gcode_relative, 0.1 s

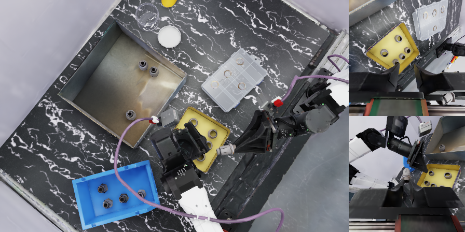R 151 40 235, 68 73 -3, 54 -52 -66, 18. L 248 89 142, 13 -59 -79, -43 -76 49, 47. Camera 274 166 1027, 8 -11 -99, -80 -59 0

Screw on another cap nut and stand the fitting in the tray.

T1 G91 G1 X-3.2 Y-4.9 Z6.0 A-7.8 B-7.6 C1.7 S0.0
T2 G91 G1 X0.2 Y-9.0 Z-10.1 A2.3 B-6.9 C-2.1 S47.5
